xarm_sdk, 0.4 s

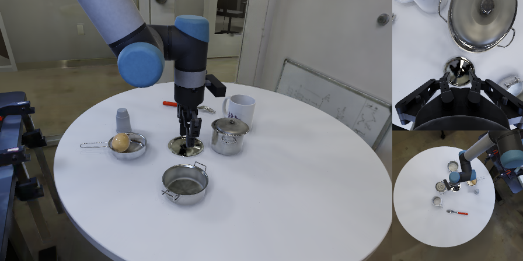R 579 -29 37, 0 1 -100, -5 -100 -1, 51. Camera 345 -600 428, 35 78 -52, 92 -38 6
arm.set_servo_cartesian([578.7, -29.4, 36.6, -179.7, 0.0, -3.2])
arm.set_gripper_position(513)

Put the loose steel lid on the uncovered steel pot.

arm.set_servo_cartesian([577.9, -28.9, 30.8, -179.7, -0.1, -3.0])
arm.set_gripper_position(113)
